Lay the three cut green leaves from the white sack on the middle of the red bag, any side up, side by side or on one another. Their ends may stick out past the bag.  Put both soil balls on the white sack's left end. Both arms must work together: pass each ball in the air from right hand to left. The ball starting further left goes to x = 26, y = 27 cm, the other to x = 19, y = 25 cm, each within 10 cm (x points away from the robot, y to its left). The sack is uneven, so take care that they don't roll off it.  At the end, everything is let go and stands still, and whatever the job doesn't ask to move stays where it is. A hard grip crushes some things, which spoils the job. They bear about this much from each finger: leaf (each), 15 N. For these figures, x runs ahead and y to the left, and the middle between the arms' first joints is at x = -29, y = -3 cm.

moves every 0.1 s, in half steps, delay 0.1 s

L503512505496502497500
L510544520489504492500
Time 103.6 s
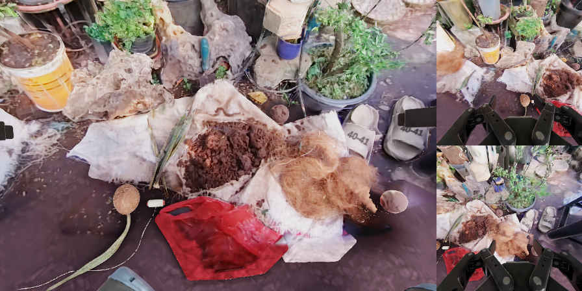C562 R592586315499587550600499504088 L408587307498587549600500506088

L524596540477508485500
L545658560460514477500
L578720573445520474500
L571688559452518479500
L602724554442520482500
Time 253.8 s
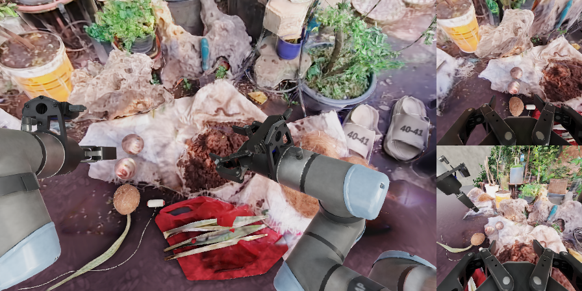C562 R504624324429547553560500580088 L430631317497591542600500506088

L500504500
hold
hold
hold
hold
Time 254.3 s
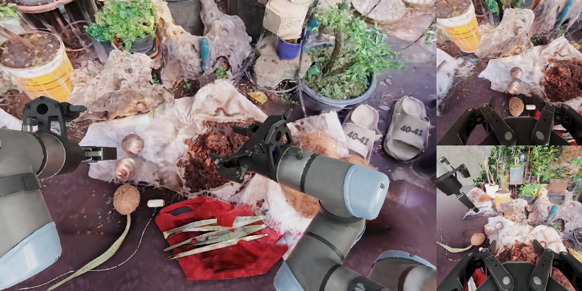C562 R504624324429547553560500580088 L430632317498591542600500506088

hold
hold
hold
hold
hold
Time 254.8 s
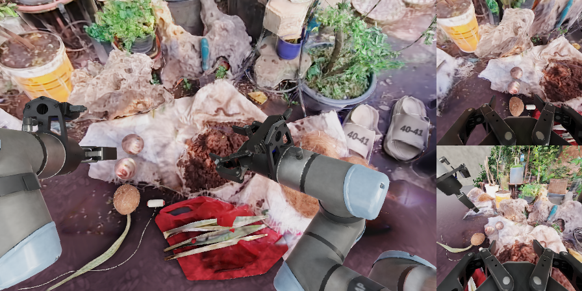C562 R504624324429547553560500580088 L430632317498591542600500506088

hold
hold
hold
hold
hold
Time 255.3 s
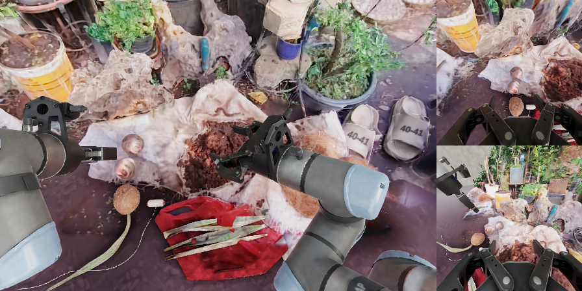C562 R504624324429547553560500580088 L430632317498591542600500506088

done
